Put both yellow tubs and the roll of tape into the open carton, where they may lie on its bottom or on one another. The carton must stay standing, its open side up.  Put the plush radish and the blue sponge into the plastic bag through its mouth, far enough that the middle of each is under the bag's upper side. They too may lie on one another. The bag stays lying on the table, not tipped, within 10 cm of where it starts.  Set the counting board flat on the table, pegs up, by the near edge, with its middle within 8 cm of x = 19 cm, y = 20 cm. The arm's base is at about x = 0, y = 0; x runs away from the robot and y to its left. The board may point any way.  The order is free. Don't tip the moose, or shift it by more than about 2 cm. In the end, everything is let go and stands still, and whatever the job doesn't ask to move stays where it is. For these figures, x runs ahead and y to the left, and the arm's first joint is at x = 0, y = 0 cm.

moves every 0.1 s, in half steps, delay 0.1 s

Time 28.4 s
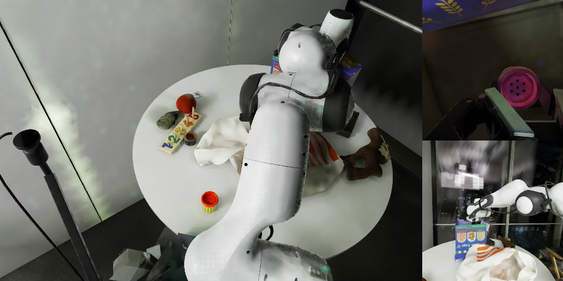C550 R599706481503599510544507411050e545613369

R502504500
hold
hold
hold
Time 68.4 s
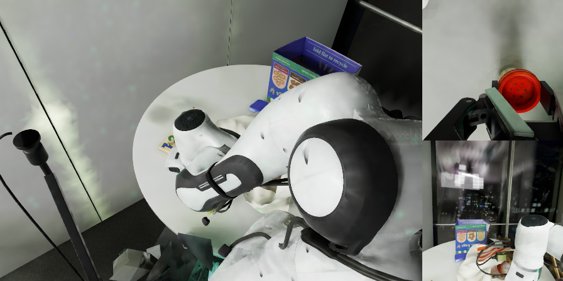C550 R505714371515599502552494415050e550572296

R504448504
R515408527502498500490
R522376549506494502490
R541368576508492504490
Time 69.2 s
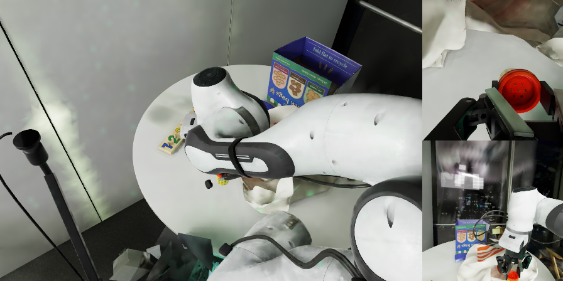C550 R516691384514599504558496419050e563579285

R588432628506488498490
R590436634506488496490
R588436638506486494490
R586436642504486492490
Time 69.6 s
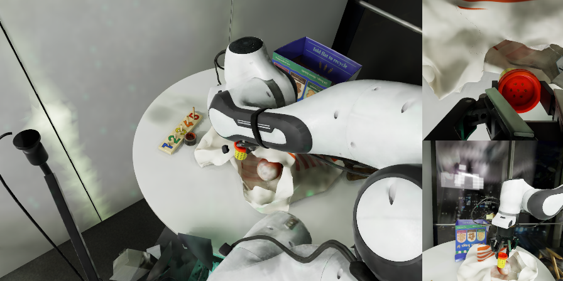C550 R530681400510599508564500423050e564579287

R583436644504486492490
R581434647504486492490
R583432648506486492490
R583428650508488492490
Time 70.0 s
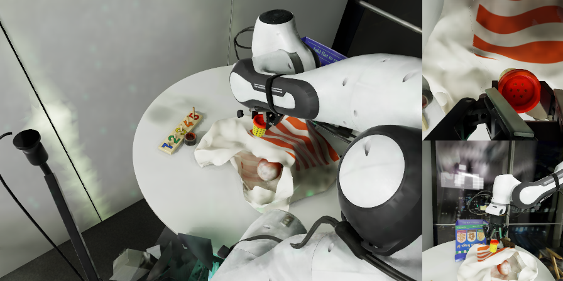C550 R544674417508599510569502428050e562577295

R583424652508488490490e403468608
R583420654510486490490e385470615
R577424649509488488490
R560428627511490483490
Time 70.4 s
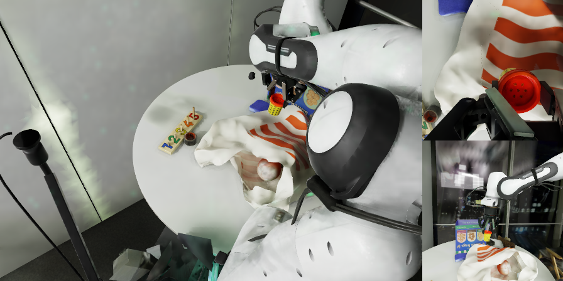C550 R557668433503599511574505433050e556575308

R562416631513490479490
R566404639515488481490
R575396649515486485490e564552587
R583396652514486491490
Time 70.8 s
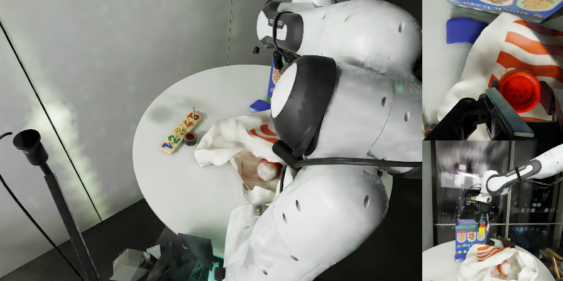C550 R569660450510599513578501438050e552577322

R583404654514486499490
R583410658514486505490
R585418662514486505490
R584420666516486503490
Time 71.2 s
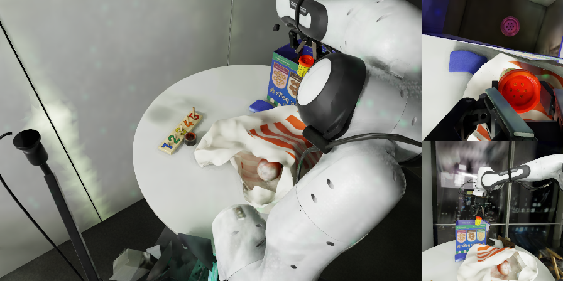C550 R581654464510598515583500444050e561586334

R562450637516490503490e532622623
R541472608516496503490e524598587
R525468575516500503490
R514448551516502503490
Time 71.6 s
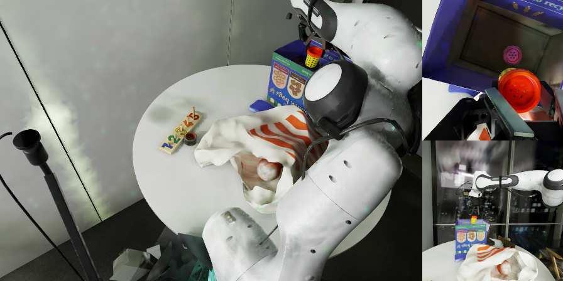C550 R590658479508598516586501449050e568601348

R508424540516502499490
R502410534516502497490
R497406532518502497490
R497410532518502495490
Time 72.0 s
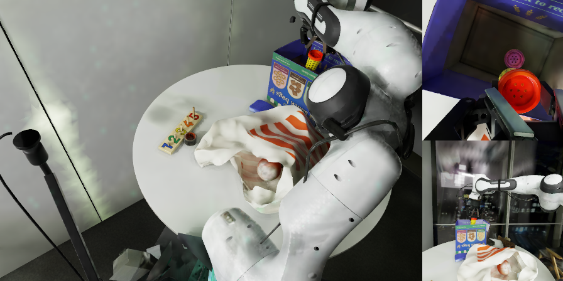C550 R591659481506598517586503450050e569605351

R501424526514504497490
R507448516510504498490
R508472506504504498490
R506490500
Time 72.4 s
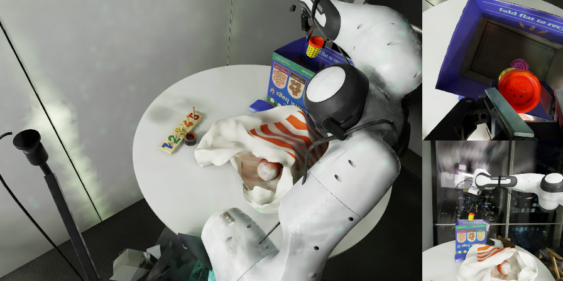C550 R591650485507597523586506450050e568605352

hold
hold
hold
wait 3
R504522504
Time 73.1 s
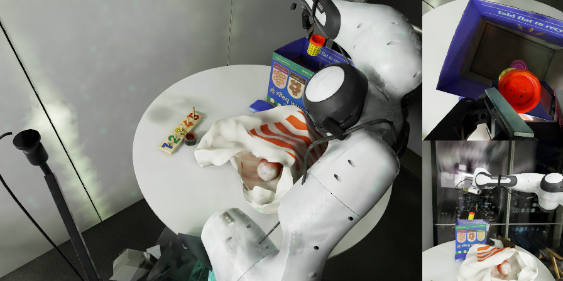C550 R591650485507597523586506449050e568605352

R508540510496502500490
R513572521494502500490
R513598531492502502490
R512616540494502504490e510586550
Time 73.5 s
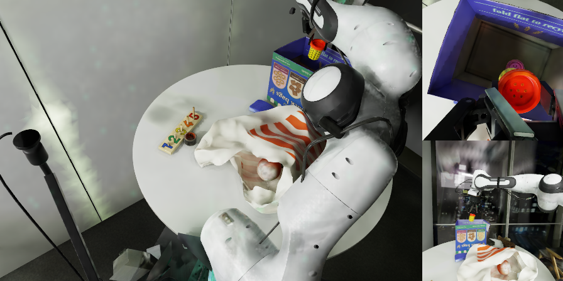C550 R593657485509598519585502448050e568608354

R512626544496500506490e516594549
R508628542500500510490
R508628538503500512490
R506622540507500512490
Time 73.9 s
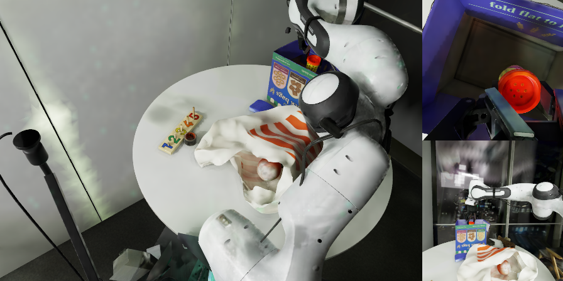C550 R595674488511598514585498448050e569617359

R504616544508500510490
R504614546508500508490
R504616546508500506490e503588528
R504602546510500504490e501584526
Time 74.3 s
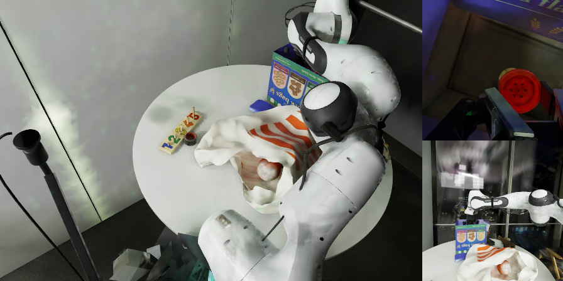C550 R596692490509599513585499448050e571626362

R500588544510502506490
R500562538510502510490
R497560522506502510490
R497558516504500510490
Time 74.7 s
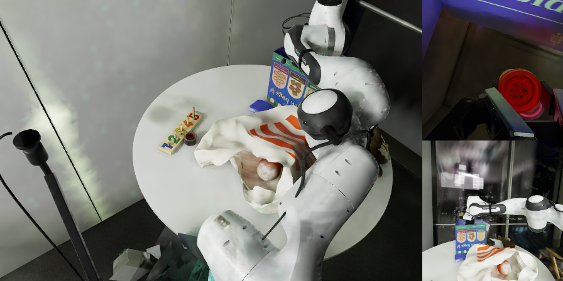C550 R597700495511598516585499448050e570633365

R496554508502498508490
R496548504500498508490
R498530508502498506490
R501510512506498506490
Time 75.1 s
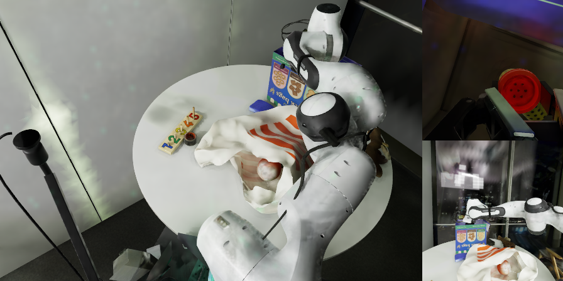C550 R597706495509598515585500447050e570636366

R501498514506498504490
R499498514506498504490
R497500512506498504490
R496502510504498504490
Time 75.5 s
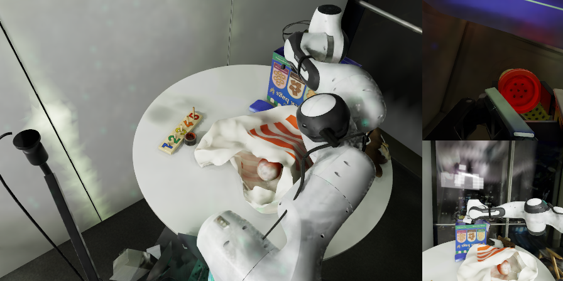C550 R597706495508598516585502447050e570637366

R498504506
hold
hold
hold
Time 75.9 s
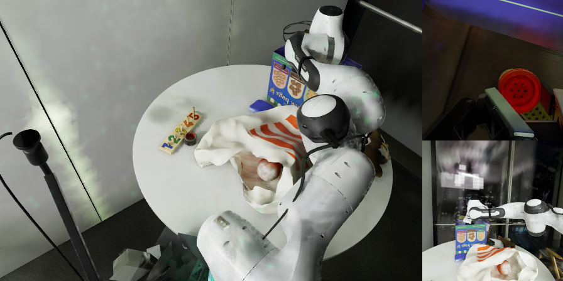C550 R597707497507598517585504447050e570638366

hold
hold
R498498500500500500516
R498498500500500500516
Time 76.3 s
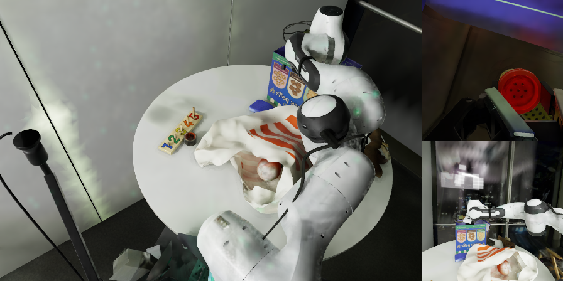C550 R597707497506598518585504447050e570638366

R498498500500500500516
R500500500500500500511
R500500498
hold
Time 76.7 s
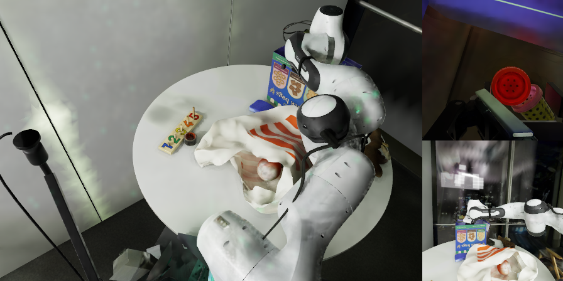C550 R597707497506598518585504447066e570638366

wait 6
R498474494
R497448488
R493402480
R491364468
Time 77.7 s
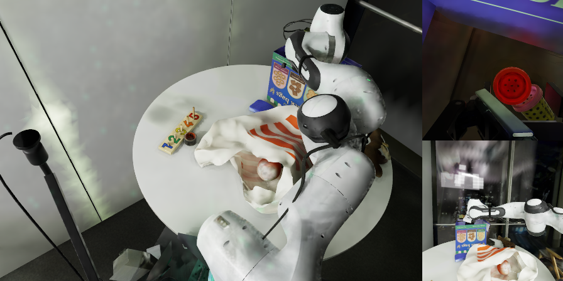C550 R596704497506598519585505448066e570636366

R488340454
R484332447492500498500
R479334443492500500500e505422468
R477340443492500500500e499430472
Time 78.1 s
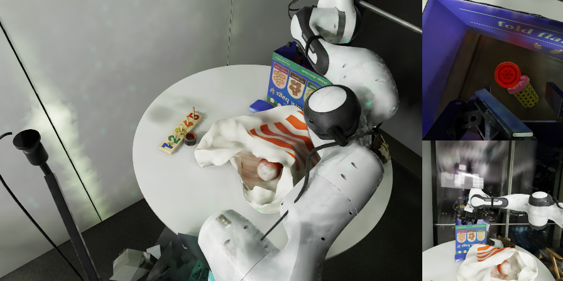C550 R596681495507597521585505448066e571627363

R484346453500500498500
R492348464506502494500
R497348470510502492500
R495348472510504490500
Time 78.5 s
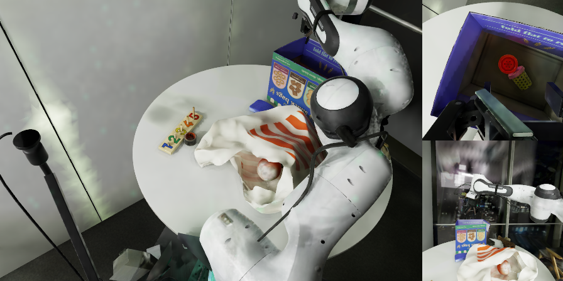C550 R594653492507596527586508449066e570616358

R460370460506514494500
R428392447502524498500
R389448431494536504500
R366496416488544509500
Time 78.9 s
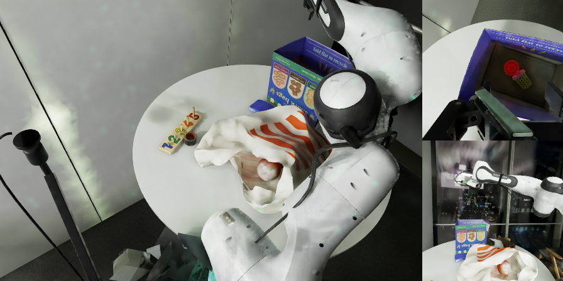C550 R589635490509594533583511445066e569609354

R356532406484548509500
R357550402482552509500e515452437
R359556400482552509500e508456446
R359556400482554507500
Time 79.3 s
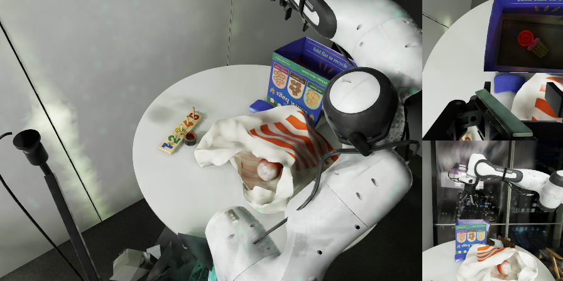C550 R567635482510596528569514429066e570602347

R363554398482554507500
R365550398484556505500
R367548398484556503500
R369548400484556503500
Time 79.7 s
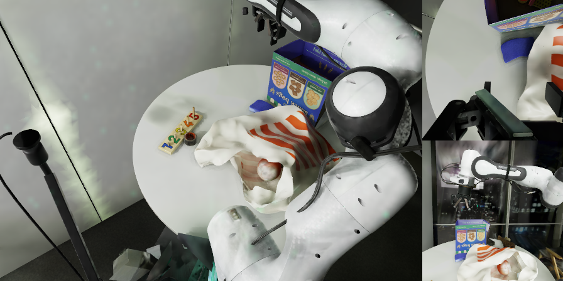C550 R544641472509597521549514414066e569597343

R373550402484556501500
R376552403484558499500
R376558409484558499500
R376564411484560499500
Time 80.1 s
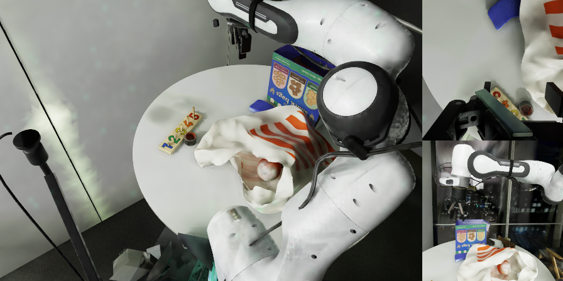C550 R522647461509599513525511404066e565593342

R382576417486560497500
R390588421486562495500
R401604430488562493500
R409616438488562493500
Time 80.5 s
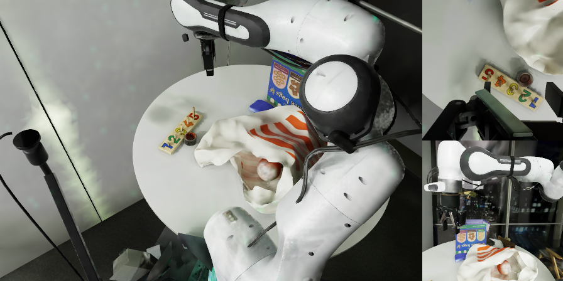C550 R501656450510599505499505400066e558591344

R423632445490560492500
R436642453492558494500
R456652462494554494500e484534547
R471658467494552494500e496550554
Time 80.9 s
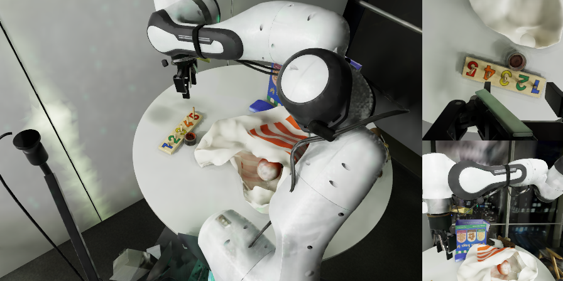C550 R487674444512599498473501404066e552592350

R485642477494542494500
R493628486494534496500
R500588492496524498500
R504552496498516498500e515534523
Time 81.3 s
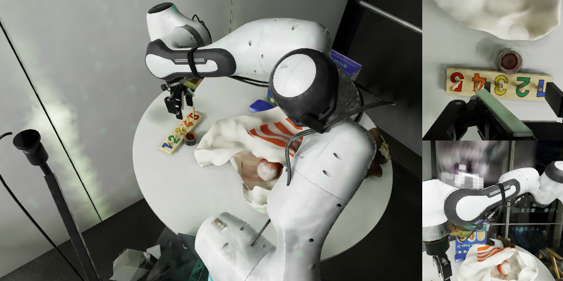C550 R483693440513599493456500410066e551598356

R506526496500512498500e513522513
R508514496500508496500
R506510494500508496500
R508508494498508496500
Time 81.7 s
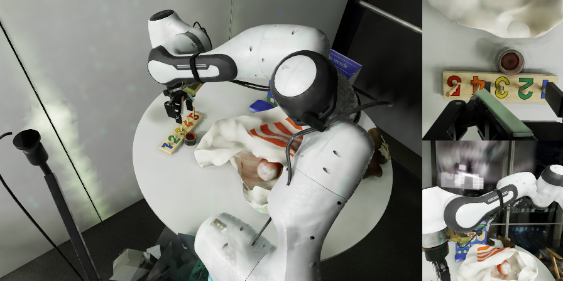C550 R483697441512599493453500411066e552600358

R508508492498506498500
R506508492
R506506492
R506502494
